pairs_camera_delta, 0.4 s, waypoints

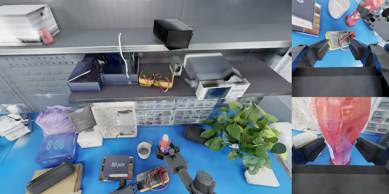R 113 305 869, -26 -24 93, 96 -20 21, 73. L -42 435 695, 45 21 87, 84 -42 -33, 50. Base. Camera 926, -1 -72 -70

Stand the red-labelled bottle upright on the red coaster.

R: position x=+1 y=-1 z=-8 rotation rx=+0.1 ry=-0.1 rz=+0.3 grip=+1 | L: position x=+0 y=+0 z=+0 rotation rx=+0.1 ry=+0.0 rz=+0.0 grip=-1 | base forward=+0 left=+0 turn_left=+0.0
